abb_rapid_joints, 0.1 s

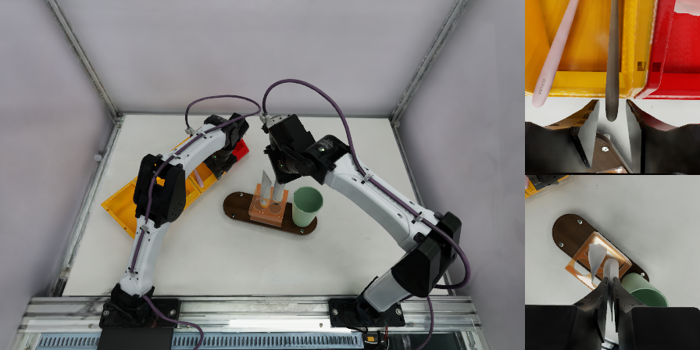R joints 41 93 91 -52 9 11, 315 -63 220, 55 27 -79, 44 -90 0, 8. L joints -28 136 119 -70 -23 -77, 435 120 52, 24 33 -91, 77 -64 -3, 32. Camera -115 3 862, 55 -3 -83, -1 -100 3
T_ROB_R: MoveAbsJ [40.8,92.9,90.7,-51.7,8.6,11.3], vmax, fine, tool0;
T_ROB_R: g_MoveTo 8.1;
T_ROB_L: MoveAbsJ [-27.7,136.0,119.4,-70.2,-23.5,-76.9], vmax, fine, tool0;
T_ROB_L: g_MoveTo 32.3;

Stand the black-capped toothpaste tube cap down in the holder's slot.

T_ROB_R: MoveAbsJ [40.6,92.1,84.2,-45.1,8.7,11.0], vmax, fine, tool0;
T_ROB_R: g_MoveTo 0.1;
T_ROB_L: MoveAbsJ [-27.7,134.3,117.4,-68.6,-23.1,-75.3], vmax, fine, tool0;
T_ROB_L: g_MoveTo 31.6;
